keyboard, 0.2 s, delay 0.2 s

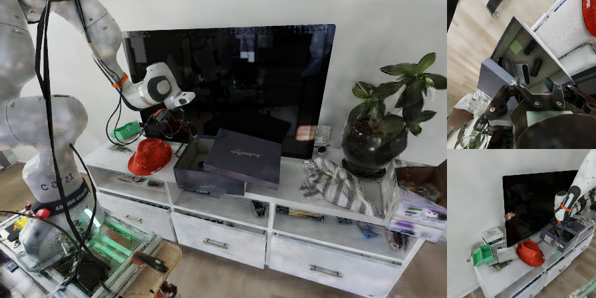R -161 504 874, 32 94 -5, -44 20 88, 68. Camera 695, -3 54 84, 100 6 0

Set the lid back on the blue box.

> d2 r4 s3 k5 q5 l5
